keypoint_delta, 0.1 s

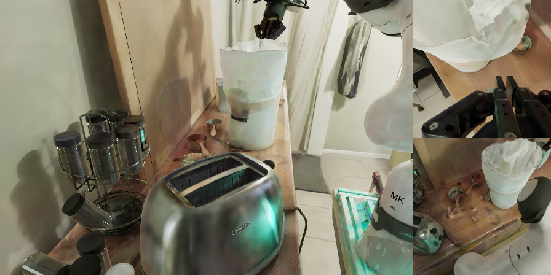R 207 116 1020, -35 85 -39, -67 7 74, 9. Camera 426, -1 43 90, 100 2 0

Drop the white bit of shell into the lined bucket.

R494438456511513524525513513
